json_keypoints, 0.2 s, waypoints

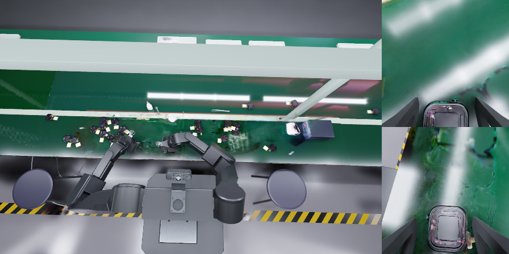R 310 129 15, -13 56 -81, 97 23 0, 61. L 350 324 13, 49 -30 -82, -53 -85 0, 61. Camera 30 -42 1261, 33 0 -95, 3 -100 1
{"right": {"points": [326.2, 61.2, 112.6, 270.8, 119.5, 14.8, 349.3, 138.3, 14.9]}, "left": {"points": [291.6, 360.5, 111.7, 328.9, 290.1, 13.4, 371.3, 358.7, 13.4]}}

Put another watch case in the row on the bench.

{"right": {"points": [329.1, 55.6, 127.3, 271.2, 113.3, 29.4, 355.1, 133.2, 29.5]}, "left": {"points": [297.3, 359.2, 126.5, 333.2, 286.2, 28.4, 378.4, 359.1, 28.3]}}
